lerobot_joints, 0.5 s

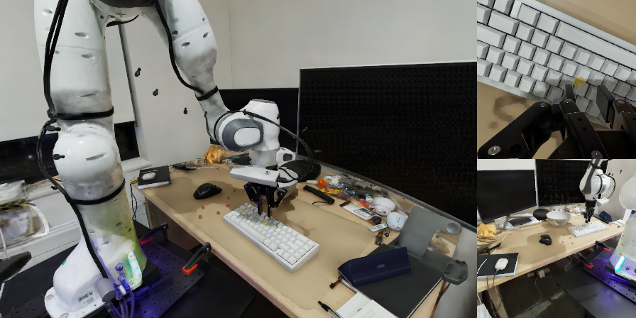R joints -25 5 -6 -151 0 157 -38, 370 -228 81, 0 0 -100, -8 100 0, 30. Camera -217 -560 503, 76 56 -34, 58 -81 -4
{"j1.pos": -24.9, "j2.pos": 5.2, "j3.pos": -6.4, "j4.pos": -150.6, "j5.pos": 0.4, "j6.pos": 156.7, "j7.pos": -37.7, "grip.pos": 34}

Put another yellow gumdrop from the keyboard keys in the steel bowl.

{"j1.pos": -25.3, "j2.pos": 11.4, "j3.pos": -5.7, "j4.pos": -149.6, "j5.pos": 2.0, "j6.pos": 161.8, "j7.pos": -38.8, "grip.pos": 35}
